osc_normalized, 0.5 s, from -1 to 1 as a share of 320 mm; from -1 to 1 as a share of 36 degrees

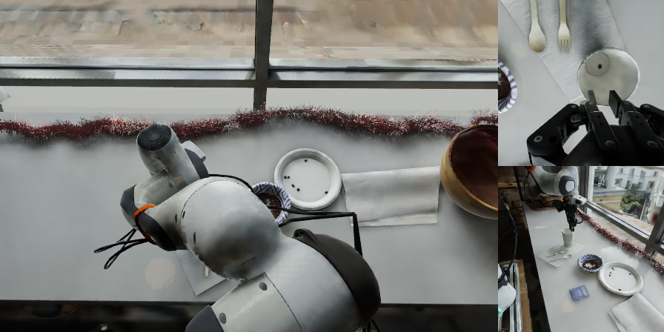R 451 259 134, 2 0 -100, 2 100 0, 26. Camera 82 81 1039, 46 -1 -89, -2 -100 0

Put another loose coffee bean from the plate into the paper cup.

[0.193, -0.402, -0.062, 0.000, 0.004, 0.002, 0.41]
